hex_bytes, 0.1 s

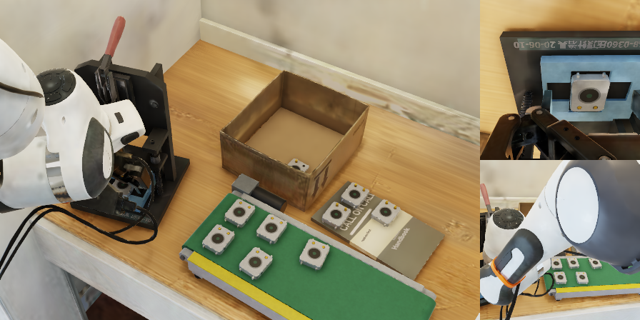R -222 847 711, 9 95 30, -95 0 30, 81. Camera 899, 0 74 67, 100 0 0

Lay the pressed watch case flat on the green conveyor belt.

800800800800800800116
